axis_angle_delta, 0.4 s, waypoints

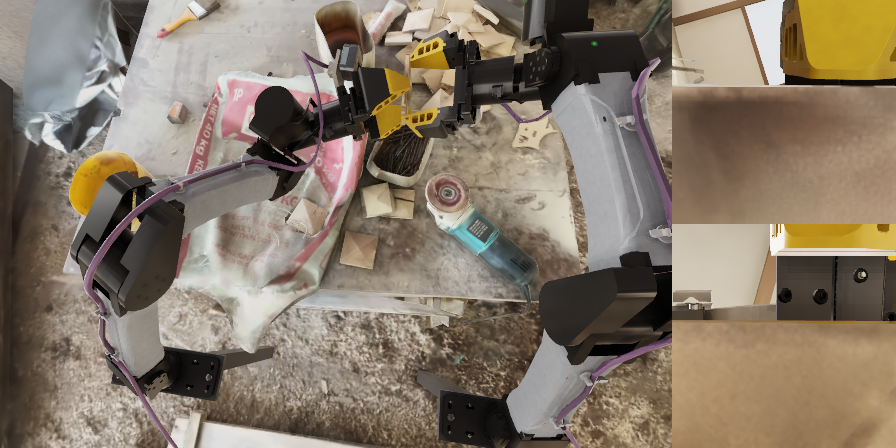R 459 -85 292, 8 92 -37, -96 -3 -28, 74. L 453 -72 279, 28 -94 22, -27 14 95, 93. Camera 110 -46 716, 30 10 -95, 14 -99 -6

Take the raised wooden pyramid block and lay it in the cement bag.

right position: -0.2 0.2 0.1; rotation: 0.67 0.59 0.45 0.5; gripper: 3.3
left position: -0.1 0.0 0.2; rotation: 0.24 -0.05 0.97 0.4; gripper: 9.2
